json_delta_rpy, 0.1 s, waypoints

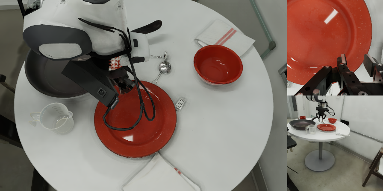R 643 -35 98, -1 4 -100, -75 67 3, 36. Camera 694 -344 640, 4 45 -89, 100 -7 1

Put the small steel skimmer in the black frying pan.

{"arm": {"position": {"x": 47.8, "y": 20.8, "z": -17.7}, "rotation": {"roll": -1.6, "pitch": 0.8, "yaw": 2.1}}}
